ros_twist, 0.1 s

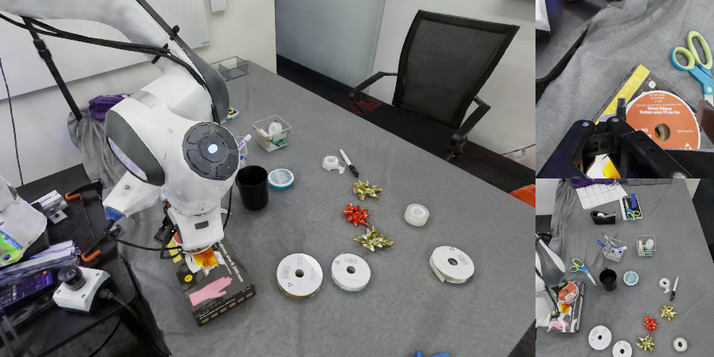R 321 -260 138, -13 57 -81, 84 50 22, 68. Camera 264 -721 618, 40 62 -67, 82 -57 -5

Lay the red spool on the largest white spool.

twist: {linear: {x: -0.012, y: -0.007, z: -0.022}, angular: {x: 0.02, y: 0.02, z: -0.01}}
gripper: {position: 0.068}
